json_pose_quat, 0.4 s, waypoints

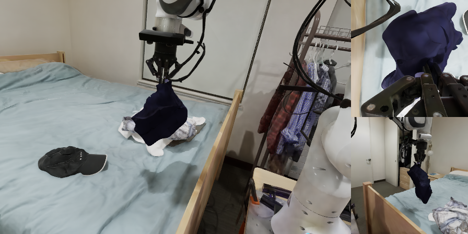R 540 -85 505, -1 4 -100, 98 22 0, 9. Camera 219 529 695, 35 -84 -41, -90 -43 11
{"arm": {"position": [0.540, -0.085, 0.505], "rotation": [0.018, -0.626, -0.779, -0.013], "gripper": 0.009}}

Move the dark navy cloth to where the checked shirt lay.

{"arm": {"position": [0.537, -0.036, 0.454], "rotation": [0.003, -0.601, -0.799, 0.000], "gripper": 0.000}}
